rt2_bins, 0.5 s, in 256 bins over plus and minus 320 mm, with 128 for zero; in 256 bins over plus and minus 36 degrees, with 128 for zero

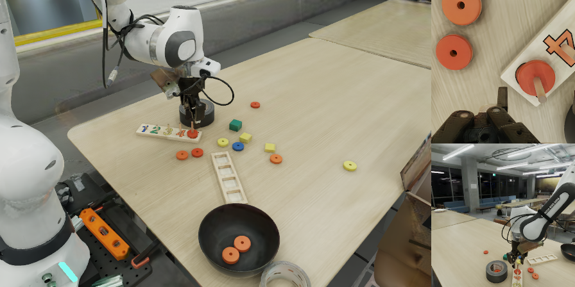R 503 134 66, 0 -2 -100, 26 97 -2, 55. Camera 3 -516 602, 54 58 -61, 74 -68 0

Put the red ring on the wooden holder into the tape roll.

0 128 128 128 128 128 128 90
